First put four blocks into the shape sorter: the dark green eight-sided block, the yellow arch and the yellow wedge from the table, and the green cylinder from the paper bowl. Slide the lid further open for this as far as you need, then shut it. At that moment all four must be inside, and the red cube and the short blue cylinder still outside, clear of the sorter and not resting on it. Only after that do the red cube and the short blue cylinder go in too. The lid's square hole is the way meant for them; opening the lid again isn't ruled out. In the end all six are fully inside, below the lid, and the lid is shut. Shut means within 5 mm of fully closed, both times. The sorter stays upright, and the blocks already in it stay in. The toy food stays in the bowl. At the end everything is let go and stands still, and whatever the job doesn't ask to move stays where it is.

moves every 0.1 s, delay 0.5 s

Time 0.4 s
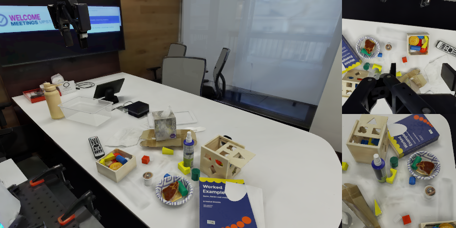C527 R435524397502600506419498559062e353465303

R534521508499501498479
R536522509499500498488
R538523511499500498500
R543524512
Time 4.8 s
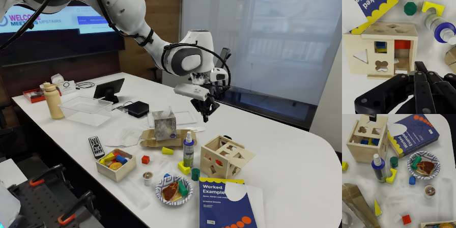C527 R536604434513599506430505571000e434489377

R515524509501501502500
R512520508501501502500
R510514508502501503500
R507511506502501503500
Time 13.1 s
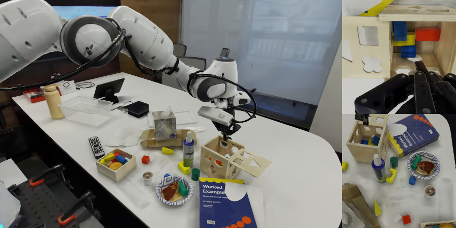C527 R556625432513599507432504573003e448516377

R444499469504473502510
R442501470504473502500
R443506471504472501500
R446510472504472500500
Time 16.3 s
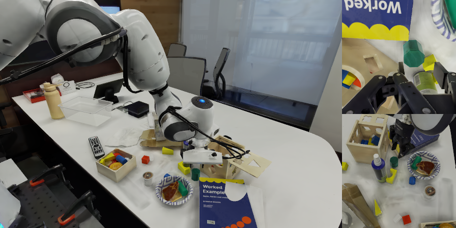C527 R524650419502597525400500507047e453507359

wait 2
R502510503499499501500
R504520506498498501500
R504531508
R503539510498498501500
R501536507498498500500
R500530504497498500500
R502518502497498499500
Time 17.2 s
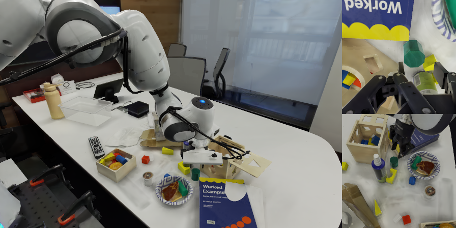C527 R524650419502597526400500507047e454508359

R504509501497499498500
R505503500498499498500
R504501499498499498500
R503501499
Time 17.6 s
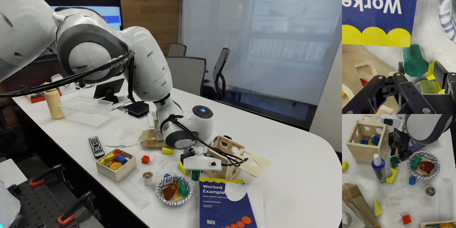C527 R523661422500597526400498506047e455516360

R502501499
R502501499498499499460
R501501500498499500460
R501501500499500500460
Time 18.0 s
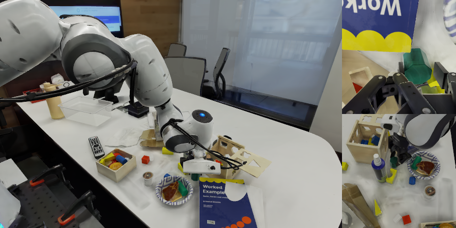C527 R524663422500597526400499506047e456518361

R500501499499500501462
R499501499499501501462
R499501499500501501462
R498501499
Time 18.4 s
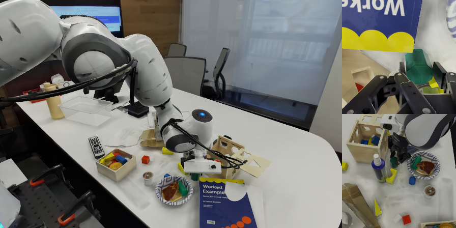C527 R524663422501597525400500505041e456518362

R498501499
R498501499
R498501499
R497493498
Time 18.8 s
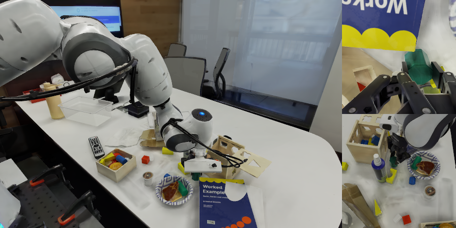C527 R525663422502597524400501505038e455519362

R495486497
R494470496
R493453496
R492440496
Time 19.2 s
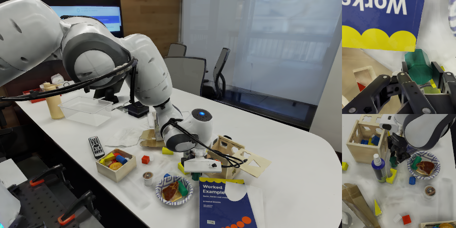C527 R525663422502597524400501505038e455518362

R490433495
R488441494
R486452494
R485469494
R486481494
R487488495
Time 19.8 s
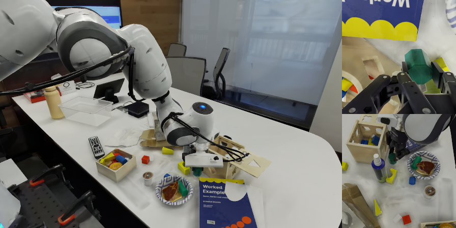C527 R526652423503597524400502505038e454511362

R489490497
R490489498
R491488498
R493489498
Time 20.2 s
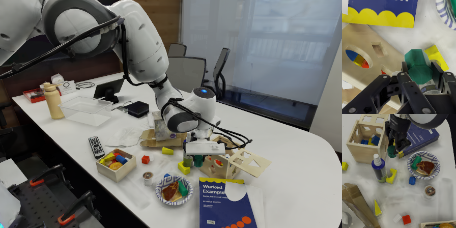C527 R526643422503597523400501505038e451503360

R495491498
R497495499
R498499500
hold
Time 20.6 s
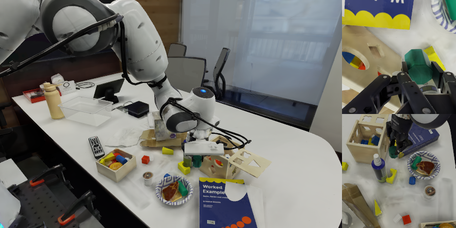C527 R524643421502597524400500505038e451502360

R500502501
R501502501
R502501501
R502501501
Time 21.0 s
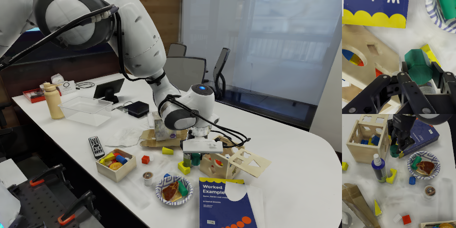C527 R523640421501597524400500505038e450500359

R502501501
R502501501
R502501501
R502501501
R504493502499503500490
R505485502498507501490
R509470503496514502490
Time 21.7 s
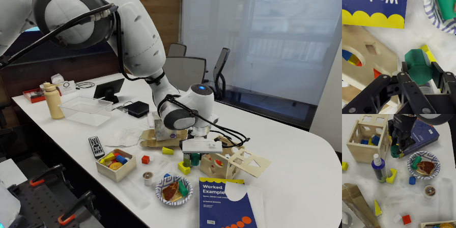C527 R522640421501597524400500505038e450499359

R511456503493519502490
R515449505492523502490
R517446507491526502490
R521454508491527502490
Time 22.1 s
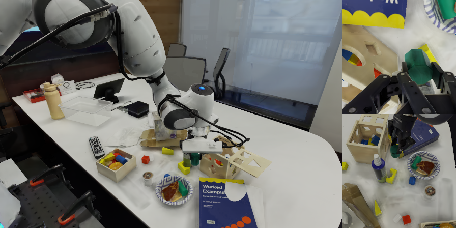C527 R523639421501597524400499506038e449498359

R525462507491528502490
R533476508491528502490
R539487510490528502490
R545502512490527502490
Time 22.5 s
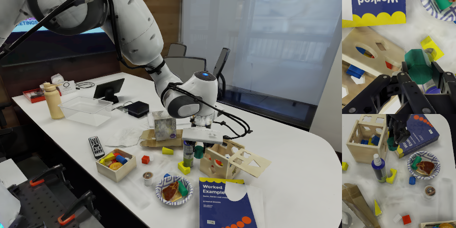C527 R527629422502598520403497523038e446494362

R551515515490526502490
R544521513492520500490
R539532512493515499490
R534540510494512498490
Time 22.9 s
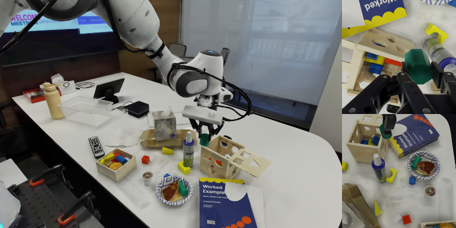C527 R533616424503599512412497548038e442492368

R527547508495509498490
R521551506496506498490
R515550504496504498490
R511545503497503497490
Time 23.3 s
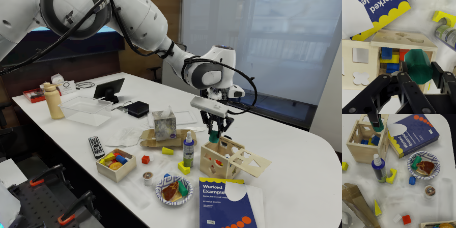C527 R543616427500600505425497566038e445503373

R509532501497502497490
R509526501498502497490
R510521501498502496490
R510520500498502496490
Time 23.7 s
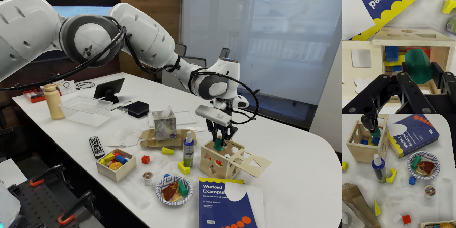C527 R548628428499600502430498571038e449517376

R509520500498502496490
R509517500499503496490
R509515500499503496490
R509514500499503496490
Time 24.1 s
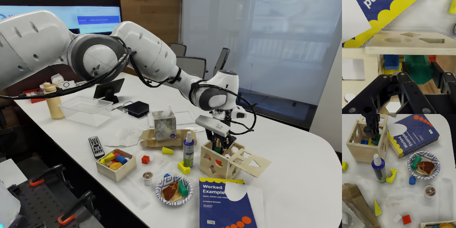C527 R548638429498600501430498572038e450526376

R509514499499502496490
R509515499499502496490
R509515499499502496490
R509512500499502496490
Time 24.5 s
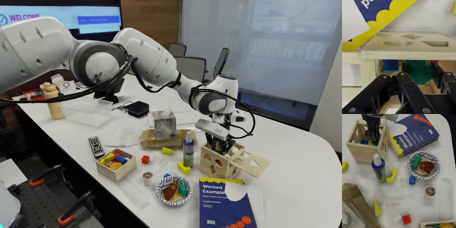C527 R548642428498600501430498572038e450530377

R510509500499502496490
R509507500499502496490
R509506500499502496490
R509506500499502496514
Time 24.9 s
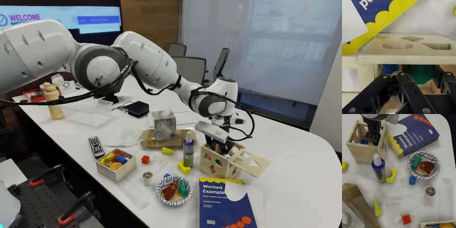C527 R547645428498600501430498572038e451531377

R508506500499502496507
R506505499499501497507
R503503499
hold
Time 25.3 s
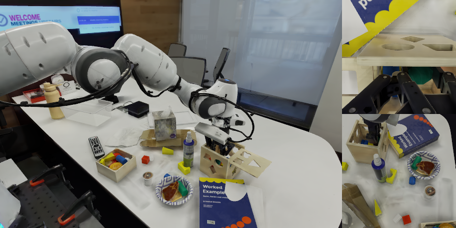C527 R548646428498600501430498572038e451533377

hold
hold
hold
hold
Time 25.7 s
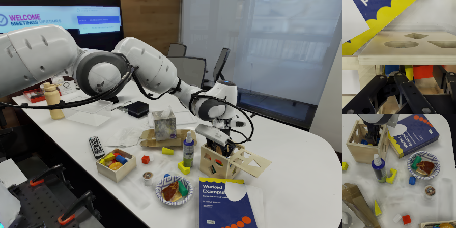C527 R550647428501600501432500573045e451534377

hold
hold
hold
hold
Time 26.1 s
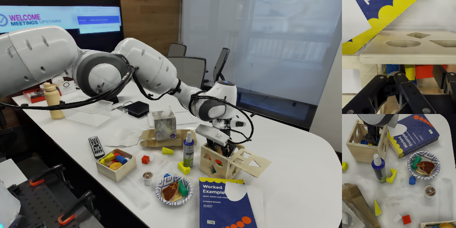C527 R550647428502600500432501573045e451535377

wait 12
R500488500
R500478500
R499459500
R498443499
R481437499501501499532
R464437497501502499532
R450451496502503498529
R441464495502503498520
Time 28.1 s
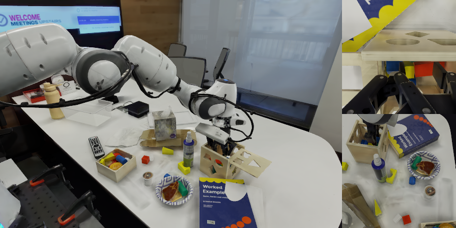C527 R550644428502600500432501573045e450531377

R437475493503503498512
R451486491502503499500
R454487492503503498500
R456485494504504497500
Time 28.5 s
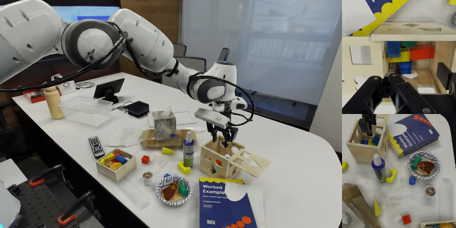C527 R548625431506600503433502574065e446513377

R453483497505504496500
R463485498504503497500
R461491500504503496500
R461499500506504495500
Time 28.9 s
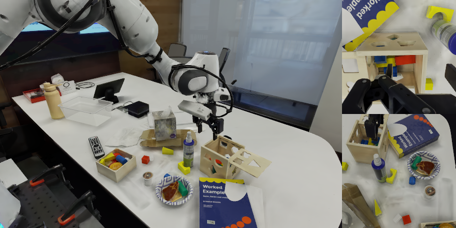C527 R534620430508600504434502575076e439496377

R457505501507505494500
R462518502507506494500
R469528502507506494500
R476535503507505494500
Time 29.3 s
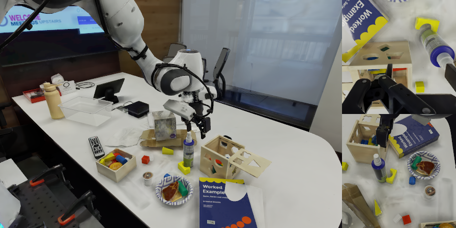C527 R521617429512599507437502577076e432485375

R488527504505504496500
R496533506505504496500
R503538509505504496500
R505545511505504496500
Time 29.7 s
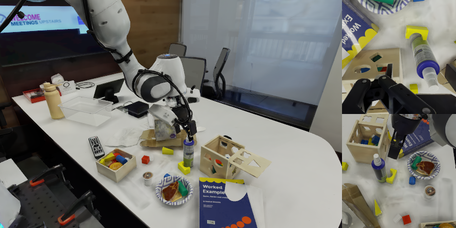C527 R509621429519597512440502580076e428482376

R506539511504504497500
R509538512504503498500
R514534514504503498500
R517532515504503498500
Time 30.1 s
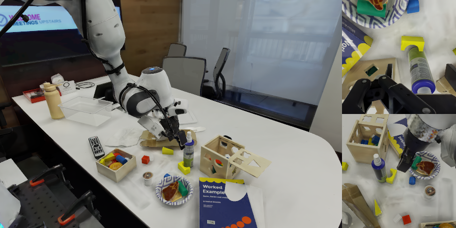C527 R504629428523596514442502582076e428484378

R517530515504503498500
R517528514504502499500
R516523513504502499500
R516520513503502499500
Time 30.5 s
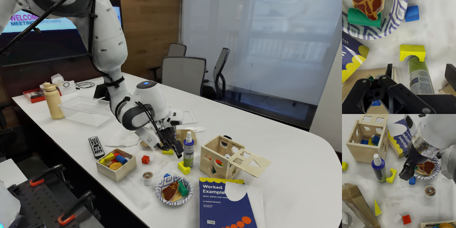C527 R501640428526595516444502583076e432491382

R516517513503502499500
R516516513503502500500
R515516513503502500500
R515517512
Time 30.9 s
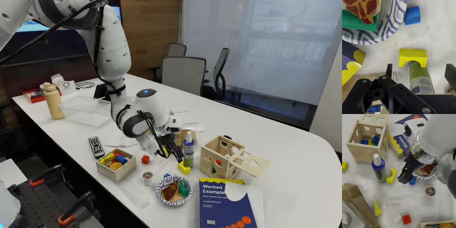C527 R502647428528595516445502583076e434497384

R514516512
R513513511
R513510511
R512508510
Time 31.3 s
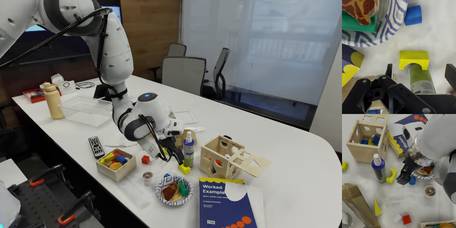C527 R503650429528595517445502583076e436500384

R512507510
R511507510
R511507509
R509505507
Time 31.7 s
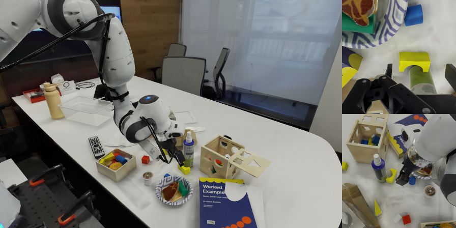C527 R504652429528595517445502584076e437502385

R506503504
R503500502
hold
R499498500
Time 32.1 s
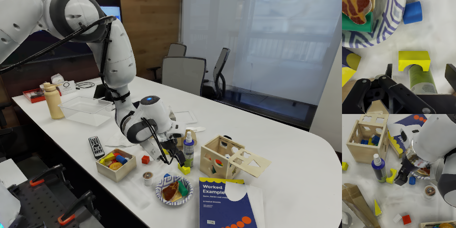C527 R505653431528594518446500584076e437503385

R498498499
R498498499
R498498498
R498498498
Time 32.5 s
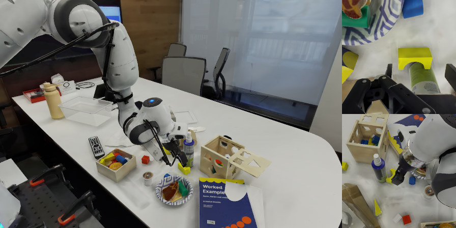C527 R507654432529594519447499585076e439506385

R498498498
R498498498
R498498498
R502507502
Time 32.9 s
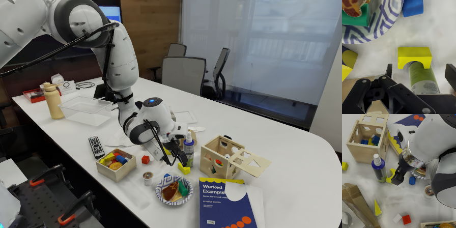C527 R507654432529594519446499584076e439507385

R506516505499499500500
R510528507
R514538510
R512539508
R510537506
R508526505
R508517504
R508509504
R507506503
R506505503
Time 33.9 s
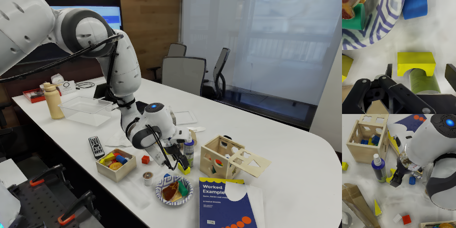C527 R508661433528594519446500584076e440512386

R505506502
R504506501500500500460
R503506500499500500460
R501504500499500500460
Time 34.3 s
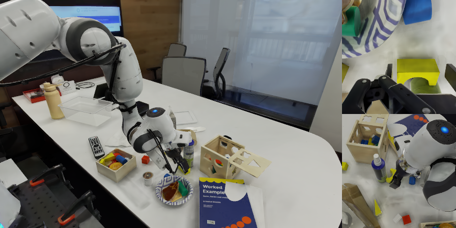C527 R509665434528594519446500584076e441517387

R500502500500499500460
R499501500500499500460
R499501500500499500460
R499501500500499500460
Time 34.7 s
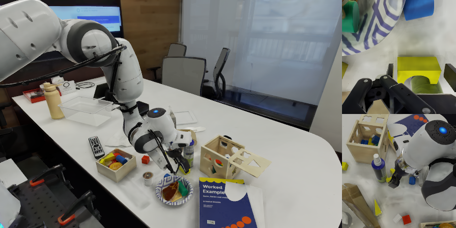C527 R510666435529594519446500584064e441518387

hold
hold
hold
hold
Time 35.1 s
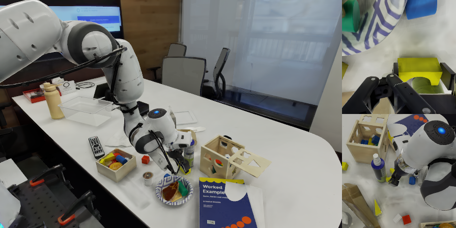C527 R511666435529594519446500584061e441518387

R495498497
R491494495
R488485492
R484476490
